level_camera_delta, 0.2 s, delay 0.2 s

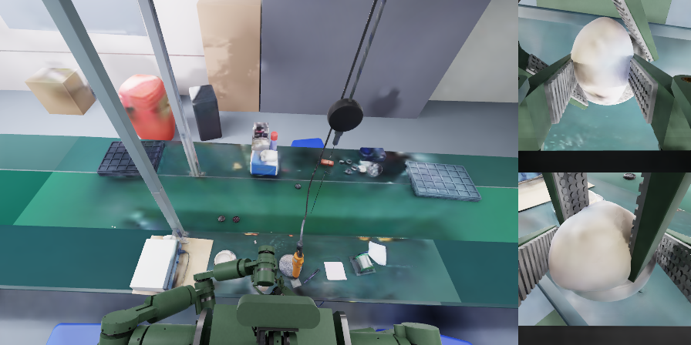R 24 1163 334, -62 42 66, 73 0 68, 73. L 34 1144 324, 0 100 0, -100 0 -9, 43. Camera 1249, 1 77 64, 100 -1 0

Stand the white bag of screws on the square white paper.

R500500500500500500495 L501484500500500500515
